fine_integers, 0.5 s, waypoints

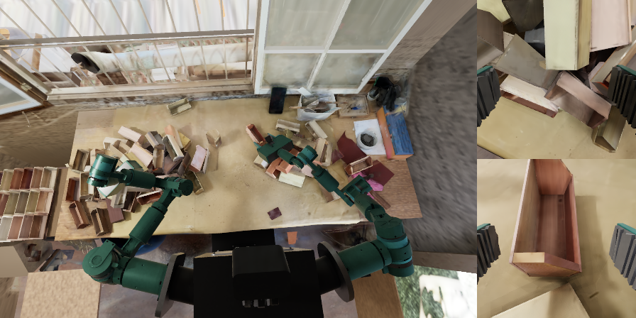R 554 -118 62, 66 39 -64, 50 -87 -1, 80. L 359 476 212, 31 2 -95, 64 -74 19, 80. Camera 66 38 1250, 31 -2 -95, -6 -100 0
55360,-11842,6160,-25679,-6783,-11994,8000,35903,47640,21205,28116,10834,4499,8000

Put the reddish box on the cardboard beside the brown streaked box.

58281,-9933,2855,-25686,-6778,-11974,7920,35902,47667,21208,28114,10844,4502,8000
